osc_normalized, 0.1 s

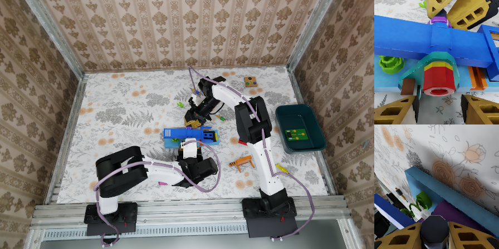R 358 -9 65, -35 66 -67, 1 -71 -70, 21. L 245 -9 53, 87 0 -50, 4 -100 6, 40. Camera -138 -9 939, 49 1 -87, -3 -100 -2

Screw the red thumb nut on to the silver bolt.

[0.000, 0.000, 0.000, 0.000, 0.000, 0.000, 0.60, 0.001, 0.000, 0.003, -0.064, -0.008, 0.003, 0.15]
